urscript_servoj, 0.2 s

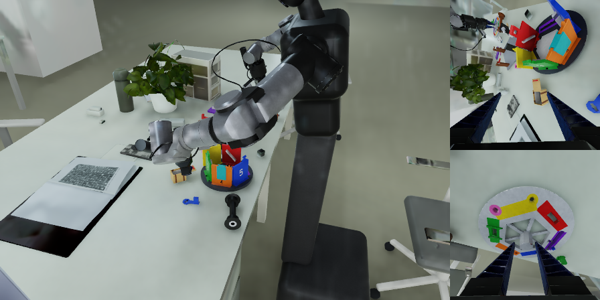R joints -42 -71 63 -50 -86 68 -130, 242 -590 38, -22 -12 -97, 51 -86 -1, 45. L joints -41 68 -54 -70 141 63 -95, 380 215 148, 1 -79 -61, -37 56 -74, 102. Camera -52 1177 834, 25 -80 -54, -96 -29 0
servoj([-0.7267, -1.2321, 1.0949, -0.8805, -1.5047, 1.1931, -2.2624]) # right
rq_move(143) # right
servoj([-0.7206, 1.1929, -0.9359, -1.2195, 2.4541, 1.1018, -1.6529]) # left
rq_move(3) # left

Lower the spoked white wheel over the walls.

servoj([-0.7203, -1.2026, 1.0984, -0.8339, -1.5008, 1.1741, -2.2827]) # right
rq_move(142) # right
rq_move(0) # left
